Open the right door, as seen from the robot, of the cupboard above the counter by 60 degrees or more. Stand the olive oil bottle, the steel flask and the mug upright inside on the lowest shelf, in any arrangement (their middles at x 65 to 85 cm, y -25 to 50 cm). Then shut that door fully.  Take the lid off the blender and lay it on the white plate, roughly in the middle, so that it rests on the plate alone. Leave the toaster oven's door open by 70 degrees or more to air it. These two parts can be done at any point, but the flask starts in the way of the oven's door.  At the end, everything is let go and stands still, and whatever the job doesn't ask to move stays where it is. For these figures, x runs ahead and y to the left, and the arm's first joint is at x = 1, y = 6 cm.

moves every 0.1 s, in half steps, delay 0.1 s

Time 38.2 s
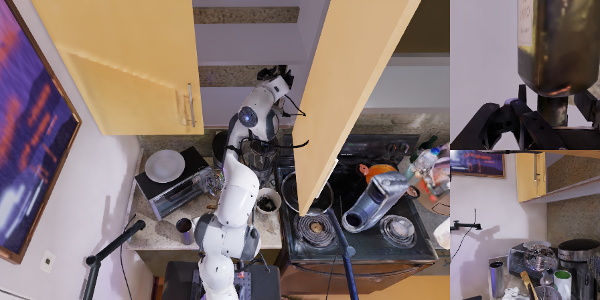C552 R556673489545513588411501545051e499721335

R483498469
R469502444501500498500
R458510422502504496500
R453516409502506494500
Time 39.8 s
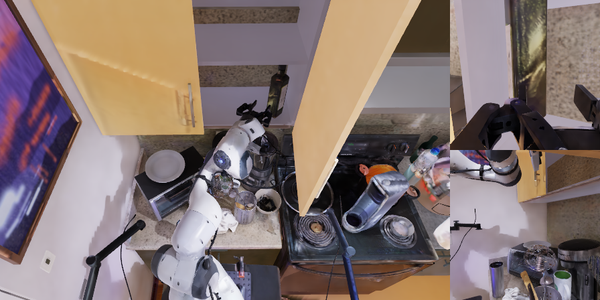C552 R535702463543512590410497543051e471722305

R462598452496472505500
R458598450494470504500
R458596450494468504500
R456596449492466503500
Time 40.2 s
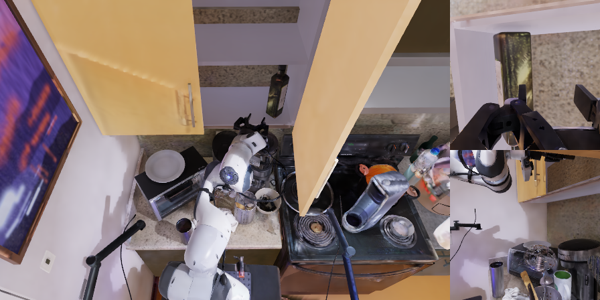C552 R530714458531517594405495532051e481723294

R455594447492466503500
R452592448492466503500
R450594447492464503532
R449594444492464503532
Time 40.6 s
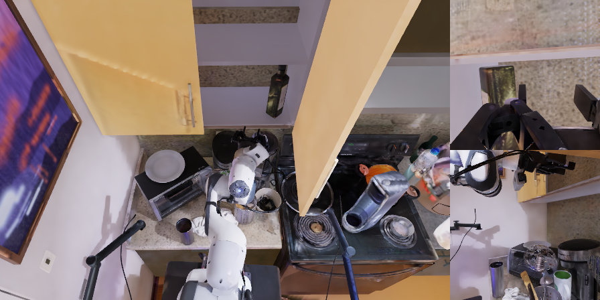C552 R524728452513523596401492515058e498726283

R449594444490462502529
R447594444488462502520
R447592444488460502512
R447588444491460501500
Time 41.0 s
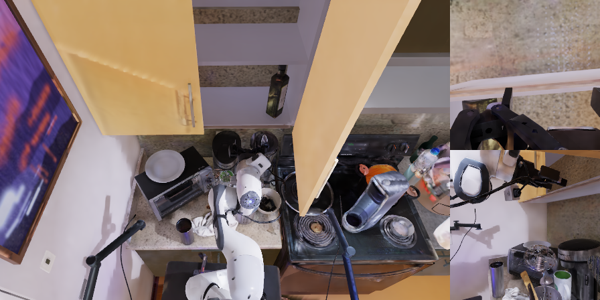C552 R520740447498529596400490501083e511732276

R446586443491460501500
R443586444492460499500
R445582445492460499500
R445582445494460498500
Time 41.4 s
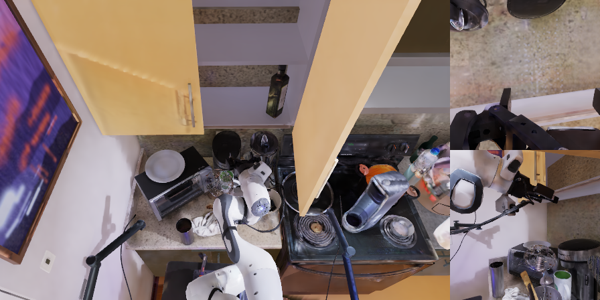C552 R513753440481536591402487484083e524741269

R445580445496460498500
R444578447496460498500
R444576447496458498500
R444574447499458497500
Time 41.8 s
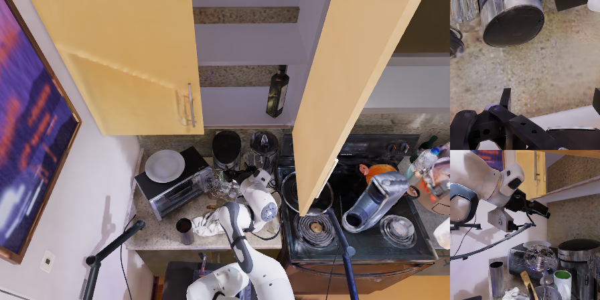C552 R507766434464542584407485467083e533751265

R446572447499458497500
R446572447501460498500
R443570449501460498500
R445568449501460498500
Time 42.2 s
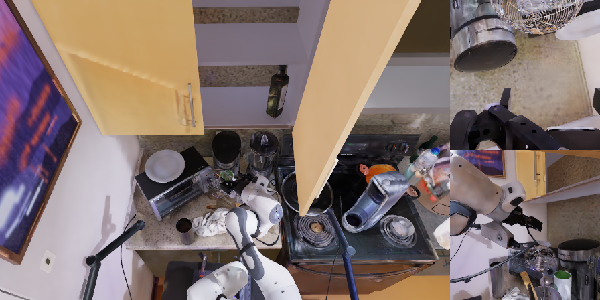C552 R501778426449546573415483451083e540760263

R444568451503460499500
R444568451503460499500
R446566454504460500500
R444566453505460498500
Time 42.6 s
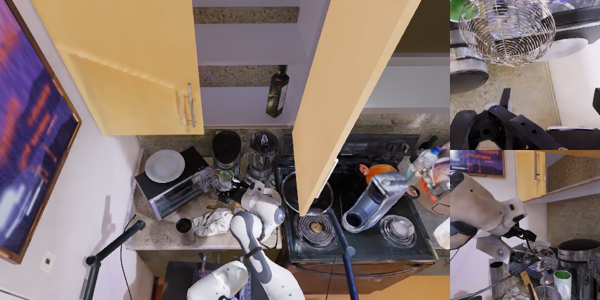C552 R494790419436548560426481436083e544767263

R444566453505460498500
R446564454504460500500
R446564454506460500500
R446564454506460500500
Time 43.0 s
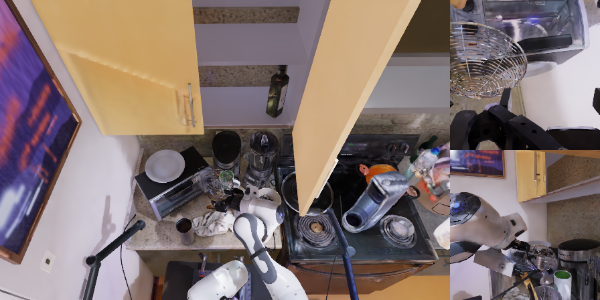C552 R486801412426549545440479423083e548772264

R445564456508462501500
R443564455508462501500
R443564455508462501500
R442564457508462501500
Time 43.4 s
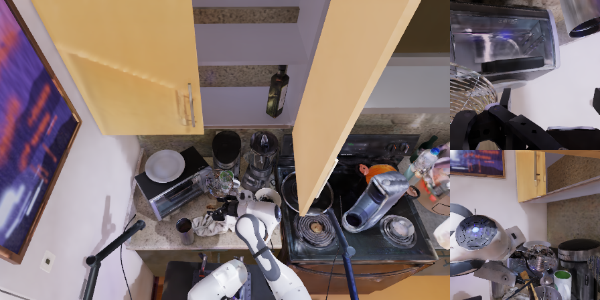C552 R478812403417548528458479412083e553775267

R443566459511464500500e535522536
R442568461512464498500e535516540
R444568464512466498500
R440566467516468498500
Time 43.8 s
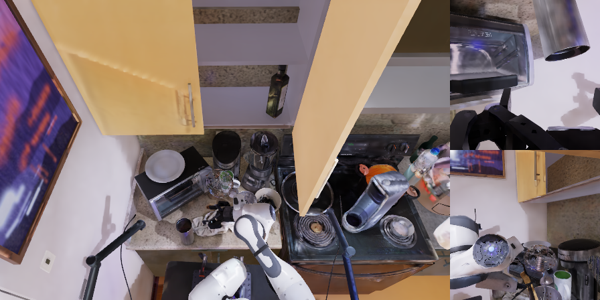C552 R471821398413548515472480406083e557777272

R442566472517472496500
R447562476518476494500
R457552484517482496500
R463544496519488495500
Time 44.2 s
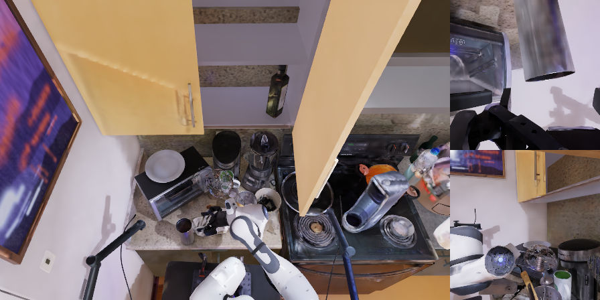C552 R463829392412548505486485402083e561778277

R467538502519492495500
R470532505519496495500
R474528505519498497500
R476524505517498496500e507500514
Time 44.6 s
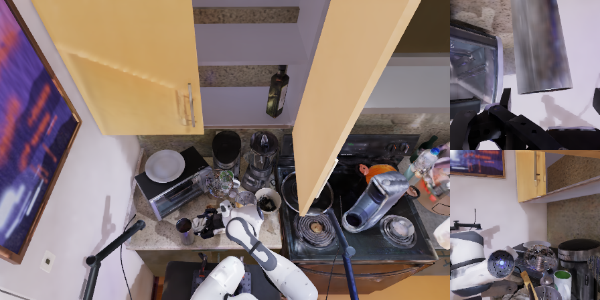C552 R459834391413549503491490401083e562778281

R478522506516500498500e506502511
R480518507516500498500
R477514508515500500500
R480510507515500500500
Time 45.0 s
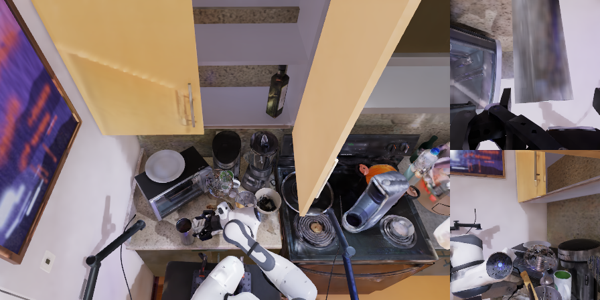C552 R457837390413549504493494400083e563778283

R484508508513500499500
R488506508512502498500
R492504510509502499500
R494504510509502499500
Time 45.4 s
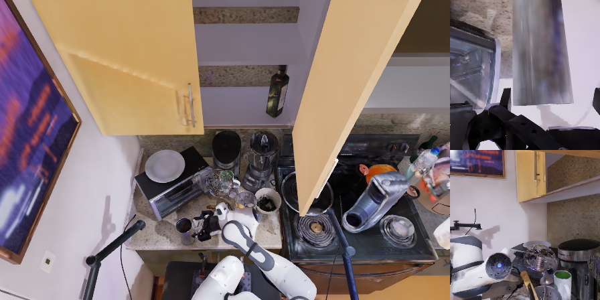C552 R456837390413549504493496400083e564778284

R494504510509502499500
R494504510509502499500
R495504507507502499500
R497502503
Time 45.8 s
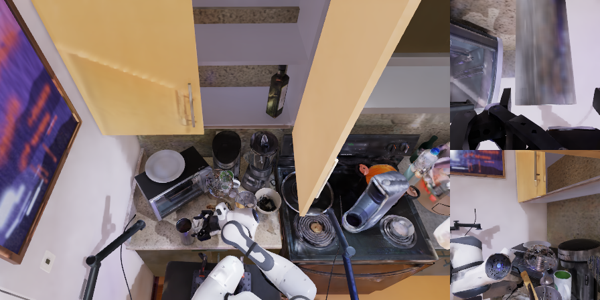C552 R455838391413549506493499400083e564778284

hold
hold
hold
hold
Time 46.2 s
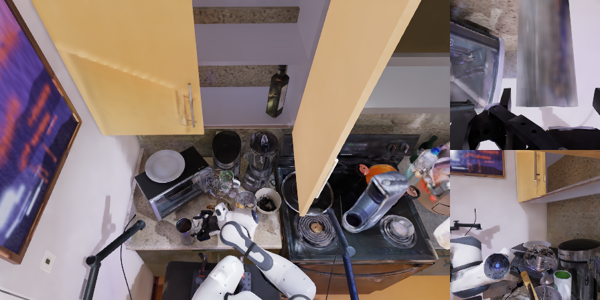C552 R455838391413550506492500400083e564777285

hold
R481520503500496500500
R462544504500490500500
R451554504500486500500
R436562504500486500500
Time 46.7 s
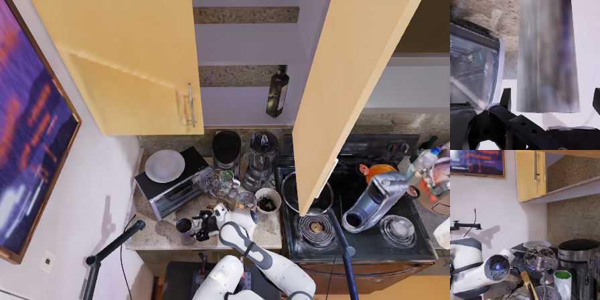C552 R450842391413549504495500400083e566777293

R432564507499490497500
R449554509499494497500
R471538507e512502576
R493522506e507506535
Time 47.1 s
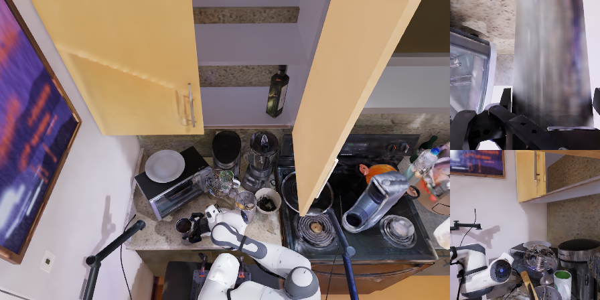C552 R441849391413549501500501400083e569776306

R506512507
R508504508
R506502507
R504500506
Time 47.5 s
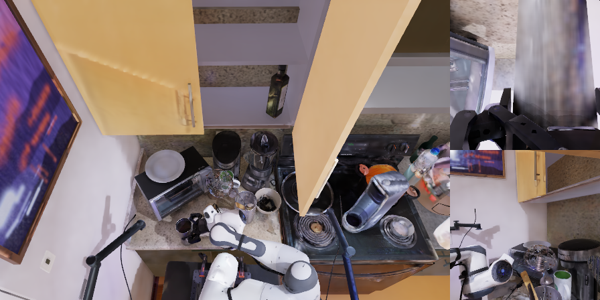C552 R442850392413550501500502400083e570776309

R503500503497502501460
R501498503497500501460
R499498502497500501460
R500496500497500501460
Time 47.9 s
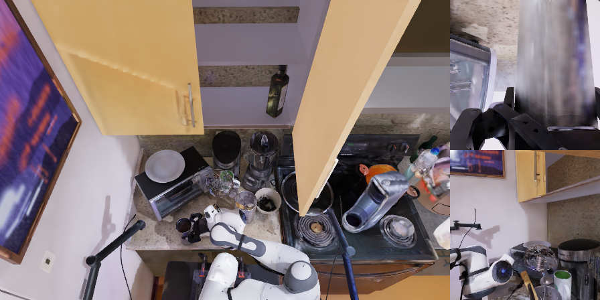C552 R442850392413550501499501400077e570776309

R500498500499500502460
R498498499499498502460
hold
hold
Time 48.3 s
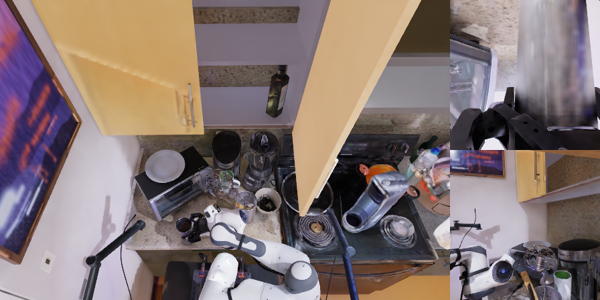C552 R442850392413550501498500400077e570776309

hold
hold
R496490498
R496484498
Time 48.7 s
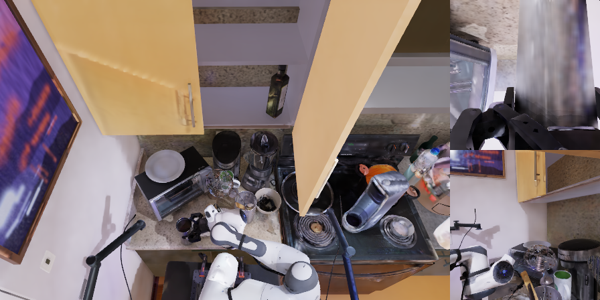C552 R442850392413550501499500400077e570777309

R496456498
R496430498
R497400501
R500382500
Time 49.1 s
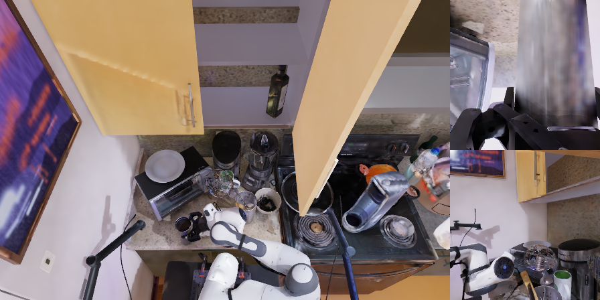C552 R442844393414550499501500400077e570778306

R499374508499508502490
R499372517498512504490
R501374535498518504490e498516469
R505376550498520504490e500510489
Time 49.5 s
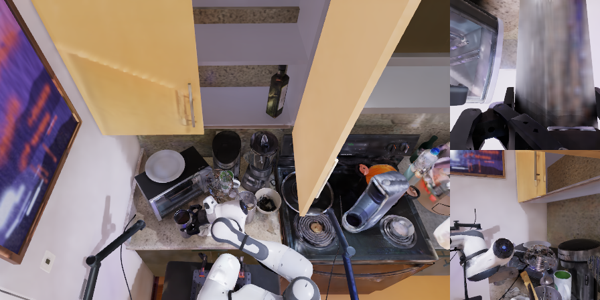C552 R443827396414551504496501400077e569779300

R510376565498522504490
R511376572498522506490
R512374576498522504490
R509372577497522503490
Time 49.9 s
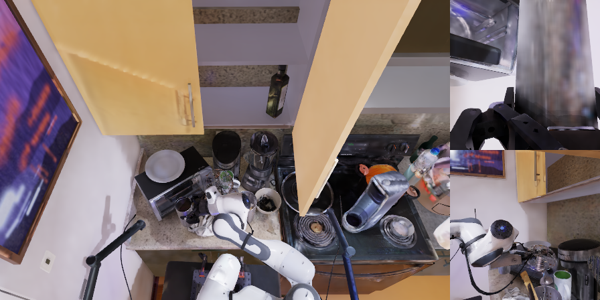C552 R447809408415550517481501402077e569779300

R508368581497522503490
R509366584497522501490
R512366585497524501490
R516366587498524499490
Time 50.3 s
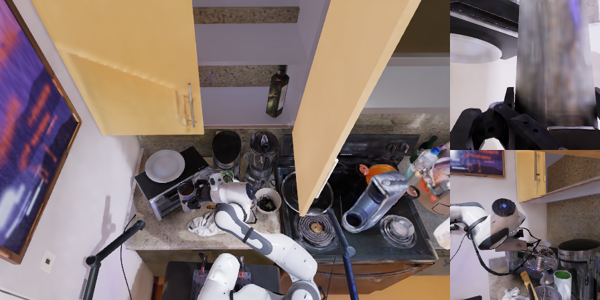C552 R451792418416548526471500404077e569775302

R523368581499524497490
R524372577497522497490
R533376566498520495490
R541376558498518495490
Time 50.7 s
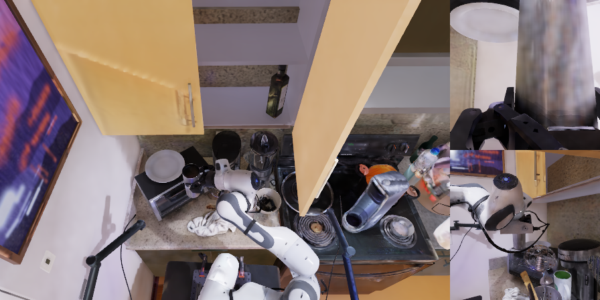C552 R459771430421548538457500410077e566769304

R551378545497516497490
R558380537497516497490
R566382529497518497490
R569384526497522497490
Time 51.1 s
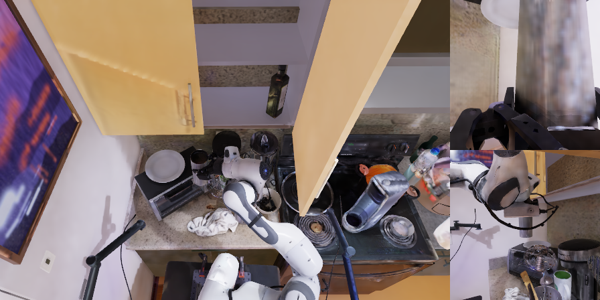C552 R472754436424547545449500414077e564764302

R571382523498526495490e450424469
R570380525496528494490
R571378527496530494490
R570374529496532494490
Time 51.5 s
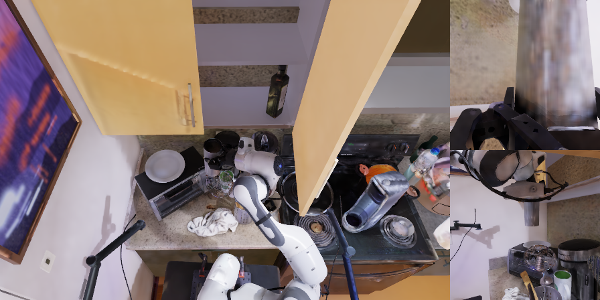C552 R488738438431547556437499423077e561760298

R569372533496534494490
R566370534496536494490
R562374534496536494490
R556378536497534492490
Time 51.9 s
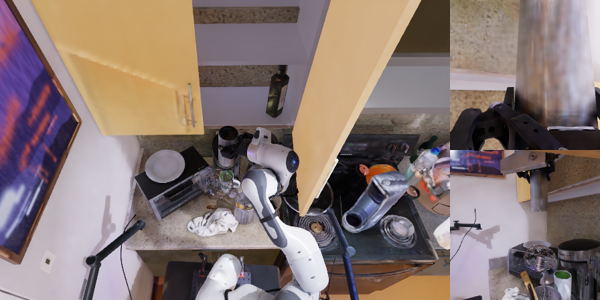C552 R502723441441547566425498434077e556754296

R548388537497532492490
R541394536497530492490
R515424532497520492490
R489450526497512492490
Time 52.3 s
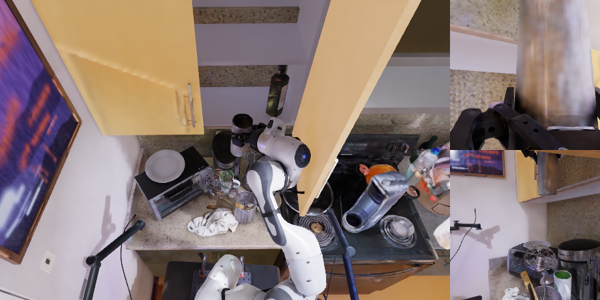C552 R514709443452547574416498446077e550747295

R470472520497504492490
R463482517499500493490
R462484514
R462484513e466466508
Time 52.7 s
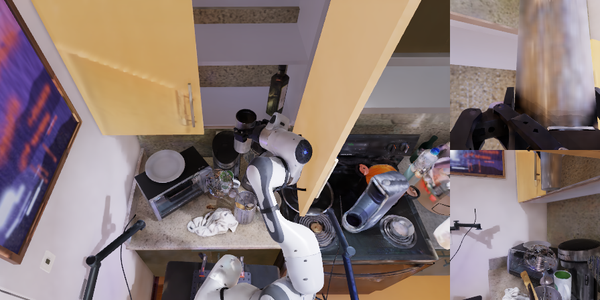C552 R515707444454548575415499448077e547743297

R463486511e469470507
R472490510
R485496509
R498498506
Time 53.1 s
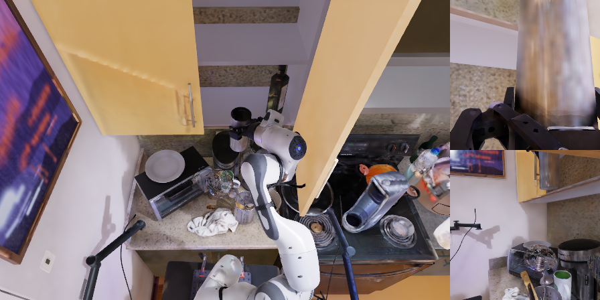C552 R510705446455550574415500448077e545741297

R506498502
R507498499
R505498498
hold
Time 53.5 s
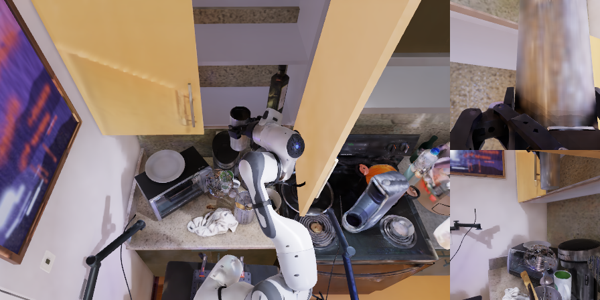C552 R511705446456550574414501448077e543739297

hold
R496502498
R496504498
R494504500
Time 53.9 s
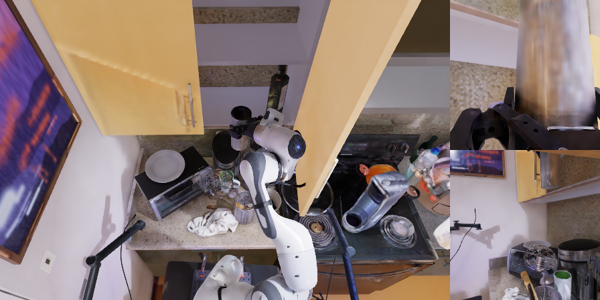C552 R511705446456550575414501448077e543739297

R494504500
R494504500
R494502500
hold
